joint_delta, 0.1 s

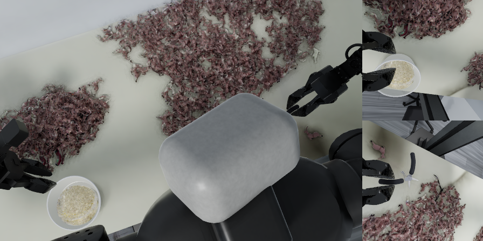R joints 35 -50 -14 -110 9 -16 81, 193 -306 67, -14 53 -84, 96 26 0, 13. L joints -27 90 -56 -109 31 27 -67, 231 378 102, -31 -43 -85, -87 -23 43, 32. Camera 85 64 1162, 17 -6 -98, -34 -94 0

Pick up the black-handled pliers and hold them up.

R512498483483493510509487 L487519513497506498477501
